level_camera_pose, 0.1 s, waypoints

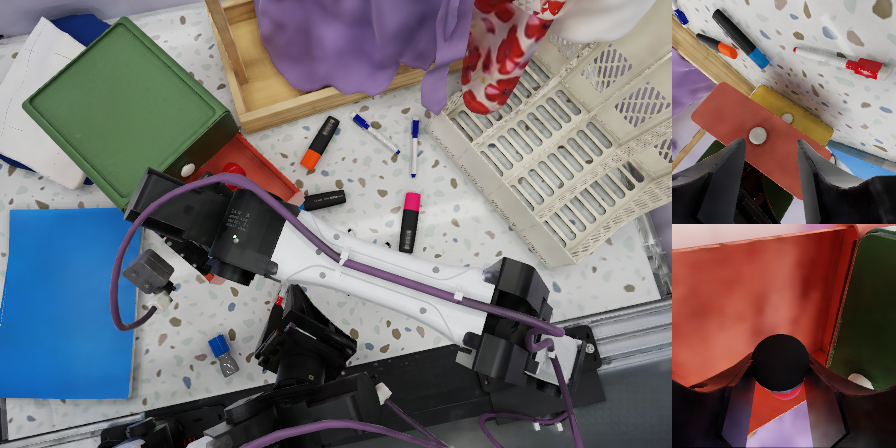R -179 616 146, -48 84 24, -61 -52 59, 39. L -66 630 4, 7 75 66, -56 58 -60, 43. Camera 758, 0 98 18, 100 0 0
R455654286452584524439448559039 L483658251507575566444558440043

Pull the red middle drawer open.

R456654288451583527439445557000 L484658251508575565444558440043
